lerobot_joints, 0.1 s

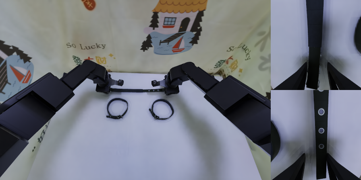R joints -36 18 46 -56 -3 60 52, 565 -160 15, 8 1 -100, 100 0 8, 41. L joints 38 -22 -48 56 1 -62 -47, 570 195 20, 9 0 -100, -100 3 -9, 38. Torso joints 20. Base. Camera 217 23 630, 50 1 -87, 0 -100 -1
{"right_j1.pos": -36.5, "right_j2.pos": 18.0, "right_j3.pos": 46.3, "right_j4.pos": -56.2, "right_j5.pos": -2.9, "right_j6.pos": 59.7, "right_j7.pos": 52.0, "right_grip.pos": 41, "left_j1.pos": 38.2, "left_j2.pos": -21.7, "left_j3.pos": -48.4, "left_j4.pos": 56.2, "left_j5.pos": 1.0, "left_j6.pos": -61.8, "left_j7.pos": -46.8, "left_grip.pos": 38, "t1.pos": 19.7, "forward.pos": 0.0, "left.pos": 0.0, "turn_left.pos": 0.0}

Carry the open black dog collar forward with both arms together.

{"right_j1.pos": -36.6, "right_j2.pos": 17.9, "right_j3.pos": 46.6, "right_j4.pos": -55.9, "right_j5.pos": -2.4, "right_j6.pos": 59.6, "right_j7.pos": 51.2, "right_grip.pos": 42, "left_j1.pos": 38.2, "left_j2.pos": -21.4, "left_j3.pos": -49.0, "left_j4.pos": 55.4, "left_j5.pos": -0.1, "left_j6.pos": -61.2, "left_j7.pos": -45.3, "left_grip.pos": 38, "t1.pos": 19.7, "forward.pos": -0.2, "left.pos": -0.1, "turn_left.pos": 0.0}
